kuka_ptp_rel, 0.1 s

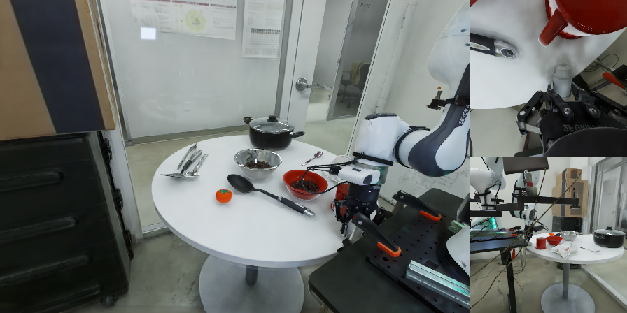R joints -60 48 23 -150 -94 165 -79, 245 -12 23, -16 18 -97, -73 -69 -1, 42. Camera 33 550 506, 74 -50 -45, -55 -83 3

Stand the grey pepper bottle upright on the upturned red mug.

PTP_REL {A1 0.03, A2 -2.25, A3 0.79, A4 -1.36, A5 -0.08, A6 -0.17, A7 1.58}
GRIP(2.4)
